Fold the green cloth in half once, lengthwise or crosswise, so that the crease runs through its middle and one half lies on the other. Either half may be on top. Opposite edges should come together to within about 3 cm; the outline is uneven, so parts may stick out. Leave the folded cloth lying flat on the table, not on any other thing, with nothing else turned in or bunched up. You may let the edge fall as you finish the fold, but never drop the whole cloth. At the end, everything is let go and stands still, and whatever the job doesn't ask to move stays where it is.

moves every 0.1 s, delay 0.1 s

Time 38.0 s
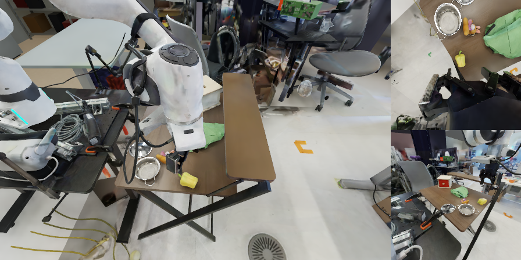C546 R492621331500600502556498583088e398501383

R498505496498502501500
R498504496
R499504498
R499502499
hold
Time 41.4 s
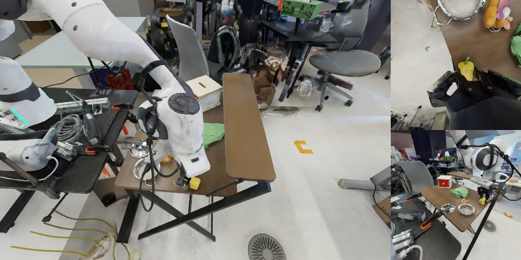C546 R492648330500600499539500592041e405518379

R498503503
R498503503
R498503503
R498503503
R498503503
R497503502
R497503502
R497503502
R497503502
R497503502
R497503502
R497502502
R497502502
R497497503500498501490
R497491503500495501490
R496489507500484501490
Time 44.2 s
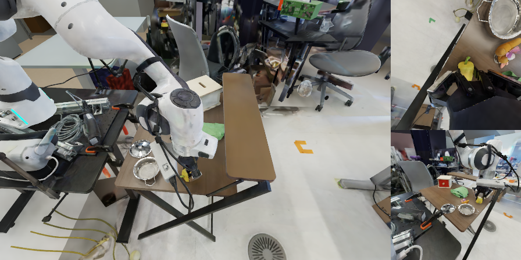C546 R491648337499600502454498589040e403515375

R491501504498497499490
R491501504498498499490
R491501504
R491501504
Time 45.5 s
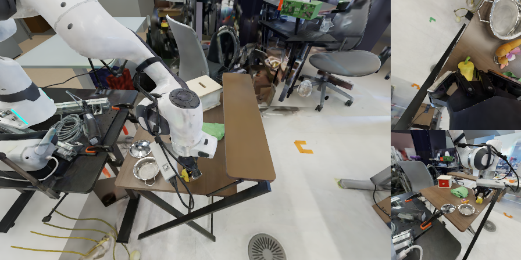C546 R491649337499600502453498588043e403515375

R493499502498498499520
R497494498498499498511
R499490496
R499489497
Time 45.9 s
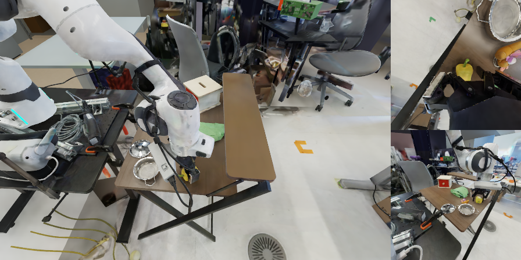C546 R490651339499600501451499587067e402515375

R499489498
R499493499
R498497501
R498501501
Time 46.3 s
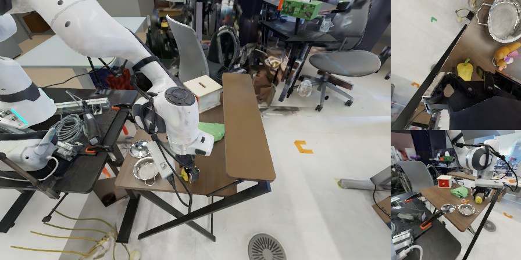C546 R490648338500600500451500587067e402512375

R499503501
R500503500
R502497500
R502491499
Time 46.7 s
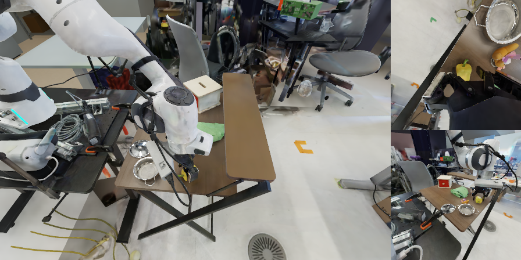C546 R489648338500600500451500587067e401512375

R502476499
R501462499
R498445502500502501500
R494434504501502502500
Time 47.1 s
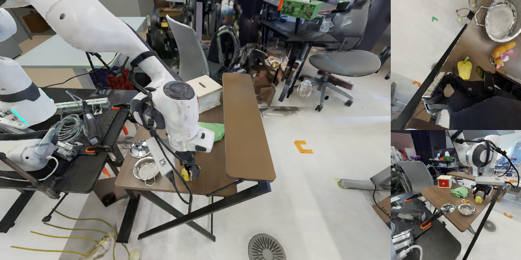C546 R491643338501600500451501587067e400508375

R486425515501507503500
R478420524501512503500
R469424537500518503500
R463429546500522503500
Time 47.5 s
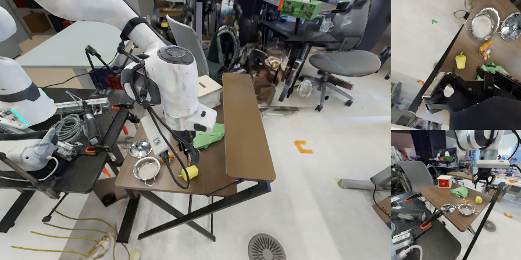C546 R490622341502600501457500590067e393496378

R460443547499522503500
R460454545500522503500
R466468533500517502500
R472479522500514502500
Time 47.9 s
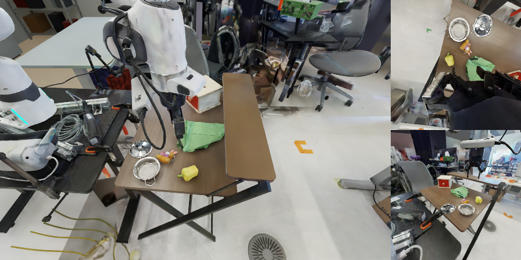C546 R482605354501600501476500597067e382482386

R481488510499509502500
R489494503499506502500
R495497499499503502500
R498498498
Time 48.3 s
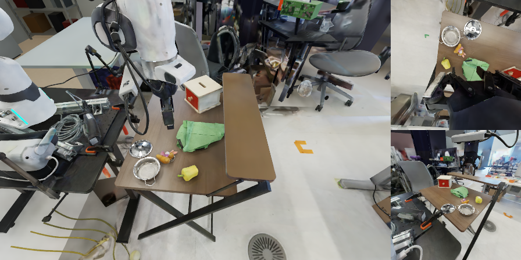C546 R477601359501600501484499599067e377477389

R499498498
R500497499
R500497500
R501498501
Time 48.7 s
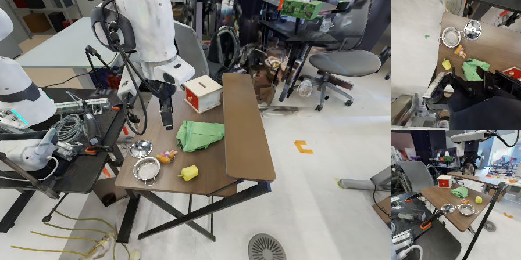C546 R476601358500600500485500599067e377476389

R501498500
R502498499
R502498499
R502499499
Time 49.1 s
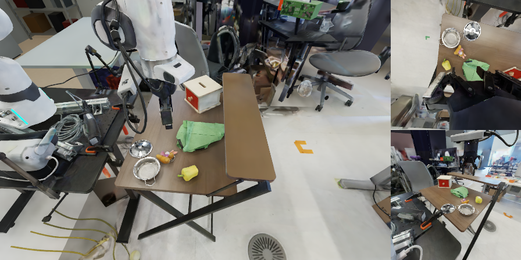C546 R476601359499600500486500599067e377476390

R502500500
hold
hold
hold
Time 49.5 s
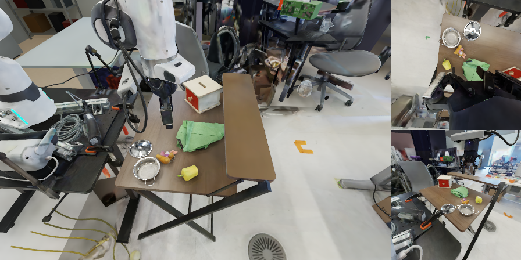C546 R476600358499600500486500599067e377476389

hold
hold
hold
hold
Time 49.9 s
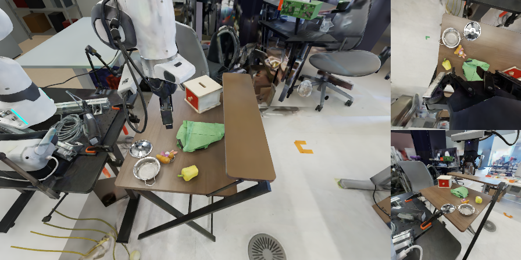C546 R476600358499600500486500599067e377476389

hold
hold
hold
hold
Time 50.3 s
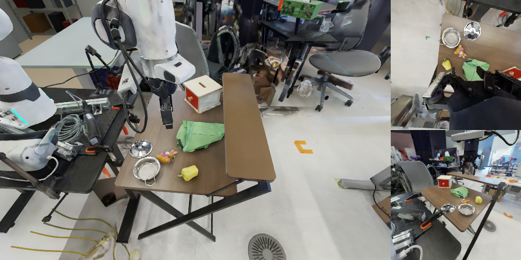C546 R476600358499600500486500599067e377476389

hold
hold
hold
hold
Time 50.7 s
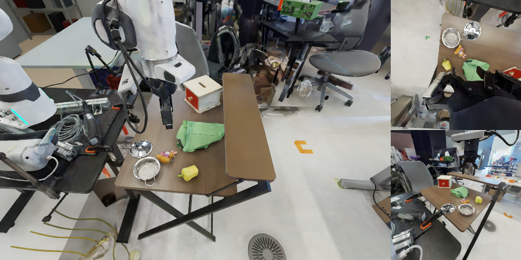C546 R476601358499600500486500599067e377476389

done
